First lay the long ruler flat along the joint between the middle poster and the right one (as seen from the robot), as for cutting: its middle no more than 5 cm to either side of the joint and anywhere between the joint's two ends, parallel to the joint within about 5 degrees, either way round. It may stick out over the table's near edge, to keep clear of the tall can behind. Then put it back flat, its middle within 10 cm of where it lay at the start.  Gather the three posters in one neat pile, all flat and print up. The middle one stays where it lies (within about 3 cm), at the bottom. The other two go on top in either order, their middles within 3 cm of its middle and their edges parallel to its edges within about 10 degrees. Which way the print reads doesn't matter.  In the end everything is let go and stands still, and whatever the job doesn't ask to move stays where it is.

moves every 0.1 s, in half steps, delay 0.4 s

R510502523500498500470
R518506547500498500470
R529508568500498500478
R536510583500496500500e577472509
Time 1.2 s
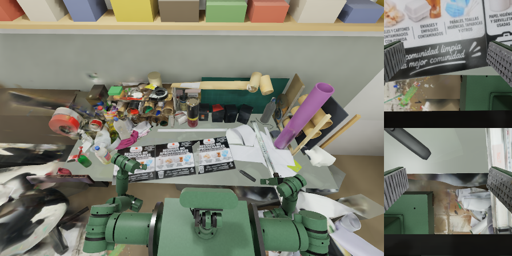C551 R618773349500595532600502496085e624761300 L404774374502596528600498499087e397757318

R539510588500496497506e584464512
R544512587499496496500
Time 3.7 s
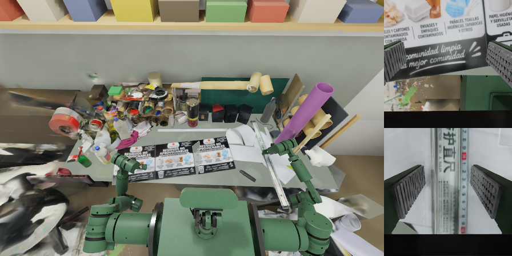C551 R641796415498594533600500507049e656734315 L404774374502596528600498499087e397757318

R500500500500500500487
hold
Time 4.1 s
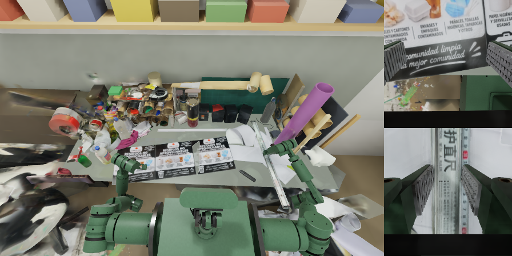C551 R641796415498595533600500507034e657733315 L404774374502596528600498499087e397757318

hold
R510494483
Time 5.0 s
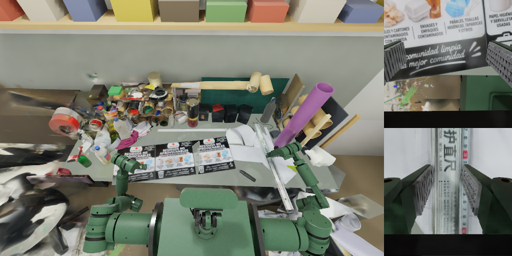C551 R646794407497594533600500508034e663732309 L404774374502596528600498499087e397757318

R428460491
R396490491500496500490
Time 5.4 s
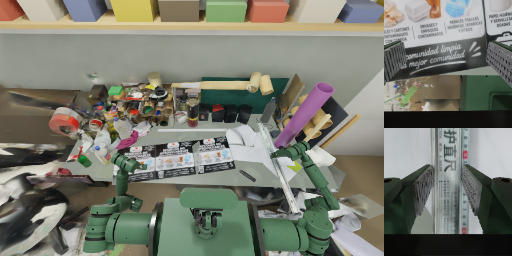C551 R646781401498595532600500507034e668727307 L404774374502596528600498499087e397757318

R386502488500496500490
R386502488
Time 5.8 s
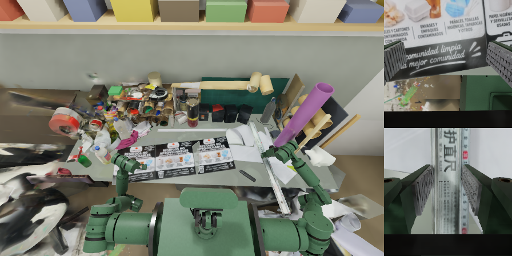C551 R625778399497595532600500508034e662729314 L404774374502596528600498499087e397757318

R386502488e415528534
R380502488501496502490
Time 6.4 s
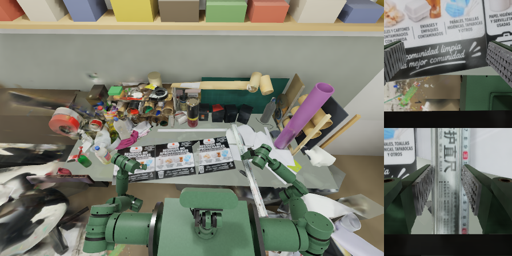C551 R588778395497595532599500511034e640734326 L404774374502596528600498499087e397757318

R383506488
R387506490500496500490
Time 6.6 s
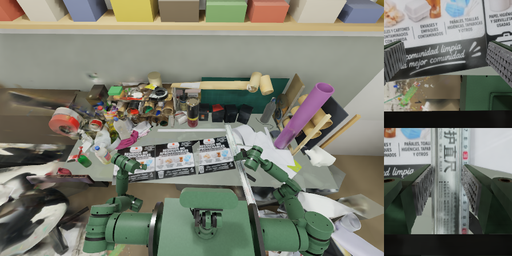C551 R576779393496594532599500512034e631735329 L404774374502596528600498499087e397757318

R397508493
R404510495e411498495
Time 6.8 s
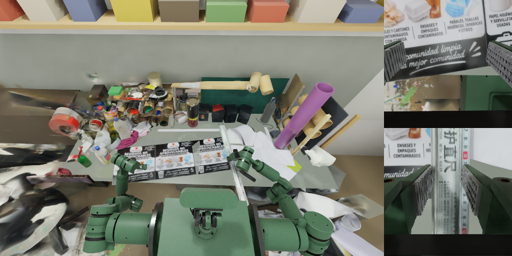C551 R564779392496594533599500513034e621736331 L404774374502596528600498499087e397757318

R412512496e412500486
R411514495
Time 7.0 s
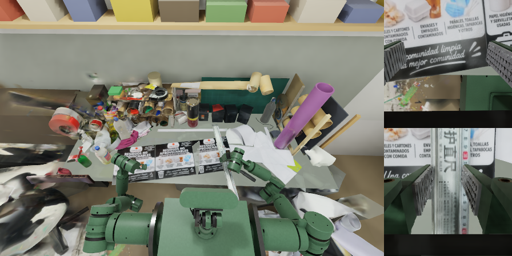C551 R551780391496595532599500514034e612735333 L404774374502596528600498499087e397757318

R413516498
R416516501
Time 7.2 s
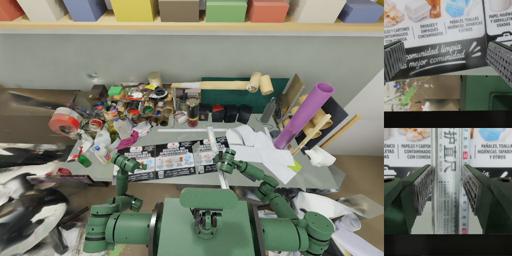C551 R540781391495594533599500514034e603734333 L404774374502596528600498499087e397757318

R417516500
R417516500500502500490e420474478
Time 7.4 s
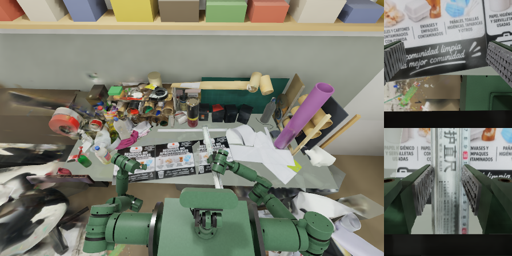C551 R530782390495594532599500514034e594734332 L404774374502596528600498499087e397757318

R426520501e426474476
R429524499
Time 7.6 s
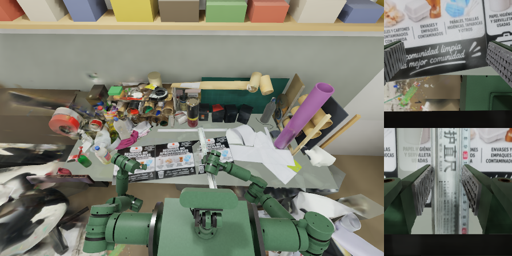C551 R521784391495595532599500515034e586731331 L404774374502596528600498499087e397757318

R459524499
R482526499
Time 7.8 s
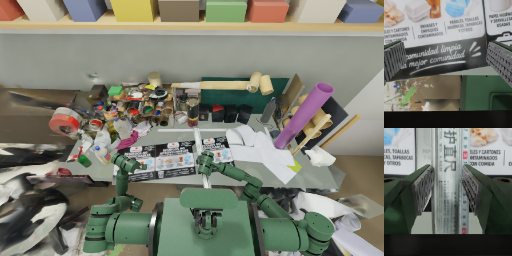C551 R512786391495594532599500514034e579728330 L404774374502596528600498499087e397757318

R493530500
R499528498
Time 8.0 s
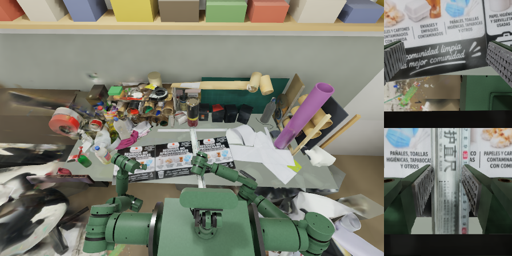C551 R504788391495594532599500513034e571726327 L404774374502596528600498499087e397757318

R500516500
R500504500
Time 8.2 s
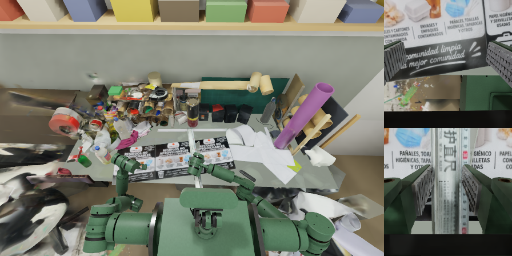C551 R500791391495594533599500513034e568724326 L404774374502596528600498499087e397757318

hold
hold
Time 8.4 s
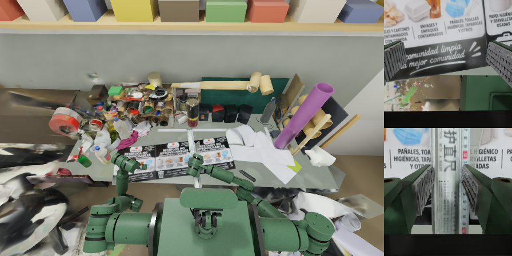C551 R499794391495594533599500513034e567725325 L404774374502596528600498499087e397757318

R500500500500500500523
R500500500500500500523
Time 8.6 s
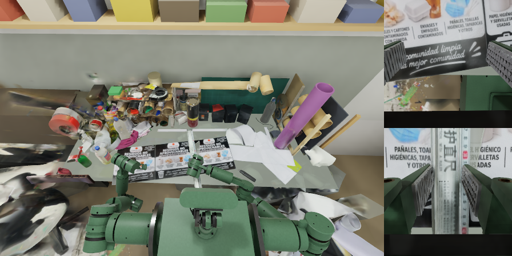C551 R499796391495594532599500513034e567725325 L404774374502596528600498499087e397757318

R500500500500500500519
R500500500500500500506
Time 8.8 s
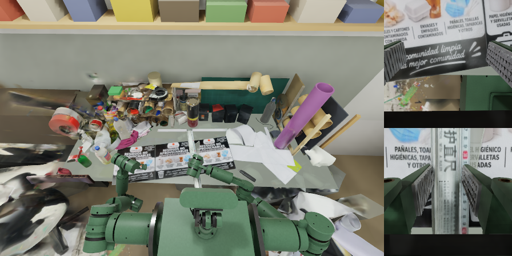C551 R499796391495594532599500513034e567725324 L404774374502596528600498499087e397757318

hold
hold
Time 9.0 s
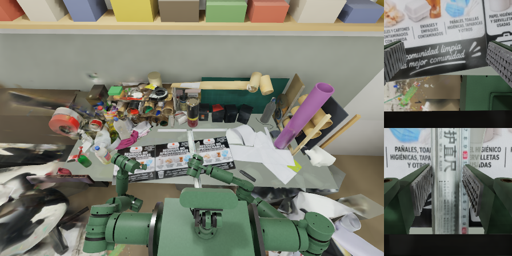C551 R499796391495594532599500513042e567725324 L404774374502596528600498499087e397757318

hold
R500484500
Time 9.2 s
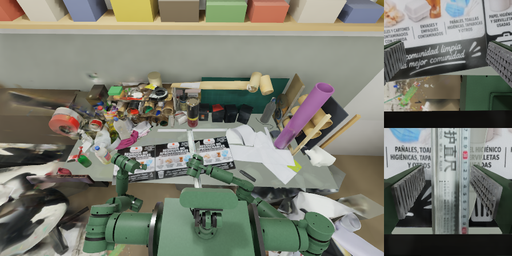C551 R499796391495594532599500513054e567725324 L404774374502596528600498499087e397757318

R500466500
R500462500
R500460500
R498478501
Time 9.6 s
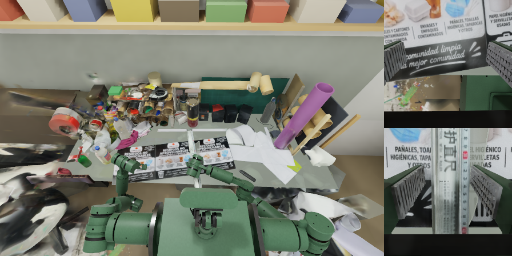C551 R499795391496594532599500513054e567725325 L404774374502596528600498499087e397757318

R498496501
hold
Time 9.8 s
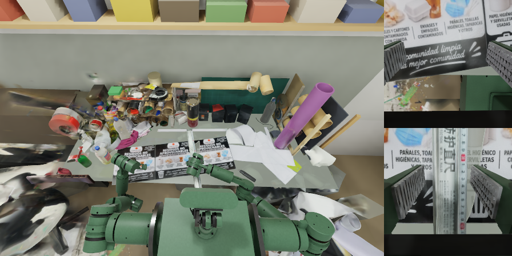C551 R499791391496594532599500514054e567723326 L404774374502596528600498499087e397757318

hold
R500516500
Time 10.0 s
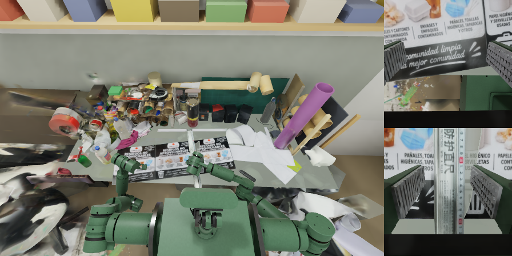C551 R499787391496594532599500514054e567722326 L404774374502596528600498499087e397757318

R500534500
R502540499
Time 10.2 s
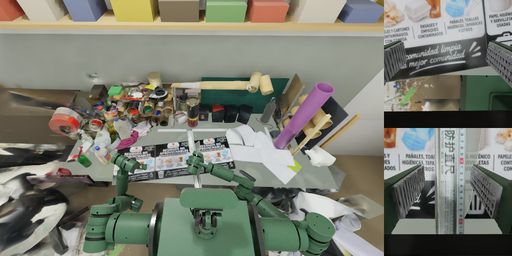C551 R499787391495594533599500514054e566722326 L404774374502596528600498499087e397757318

R502540499
R502522499499500498466
R502506499499500498466
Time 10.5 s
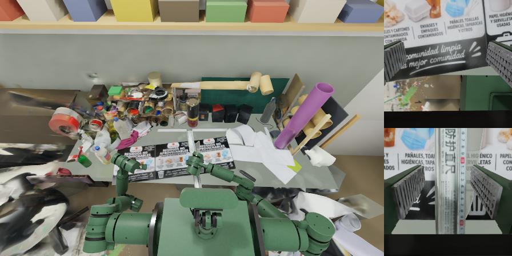C551 R499789391495594533599500514054e567723326 L404774374502596528600498499087e397757318

R500500500500500500475
R500500500500500500487
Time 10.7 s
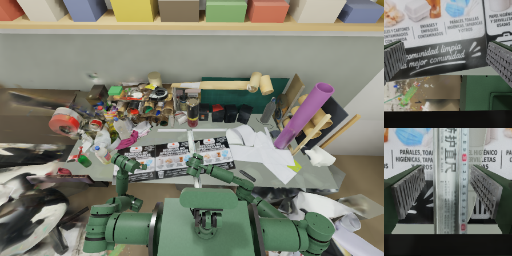C551 R499794391495594533599500514054e567724325 L404774374502596528600498499087e397757318

R500500500500500500487
R500500500500500500487
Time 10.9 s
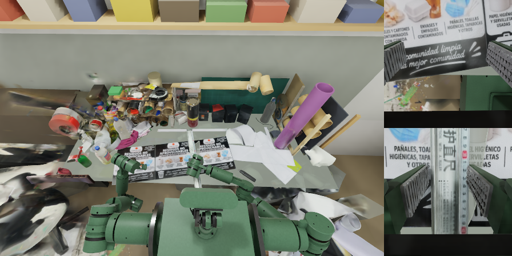C551 R499796391496595532599500514039e566725324 L404774374502596528600498499087e397757318

hold
hold
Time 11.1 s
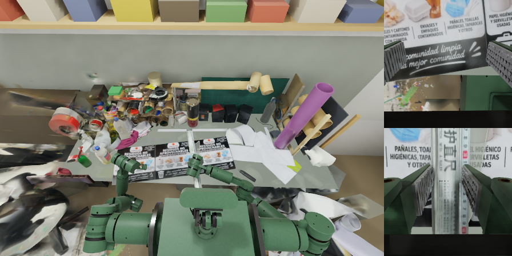C551 R499796391496595532599500514034e566725325 L404774374502596528600498499087e397757318

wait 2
R504478499
R507456500
R536456501
R567460499
R588470501
R600476500
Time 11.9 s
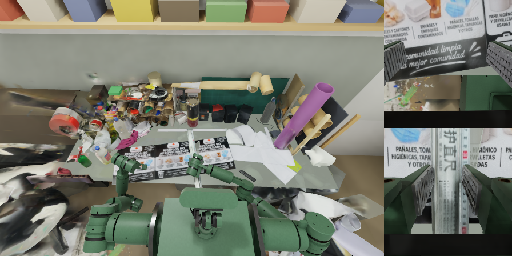C551 R500792391496595532599499514034e567724325 L404774374502596528600498499087e397757318

R600482500
R601482501500498500490
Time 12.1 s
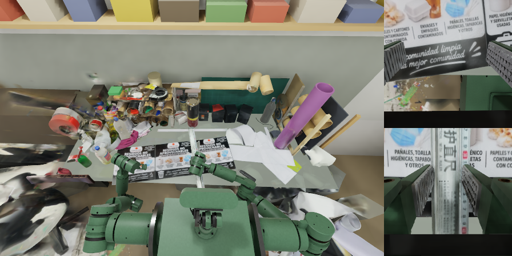C551 R505787390496595532599499514034e572726328 L404774374502596528600498499087e397757318

R602482503
R601486504e560536487
